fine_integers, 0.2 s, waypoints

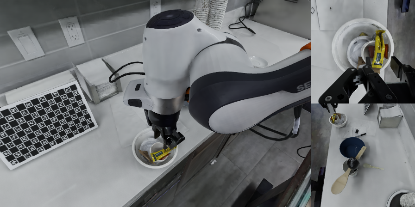R 443 437 132, 0 0 -100, -100 2 0, 42. Camera 256 618 570, 53 -43 -73, -63 -78 1
44347,43738,13192,21970,-22403,-32,4174

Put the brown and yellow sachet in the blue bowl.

44263,43513,13206,22090,-22326,-8,4195
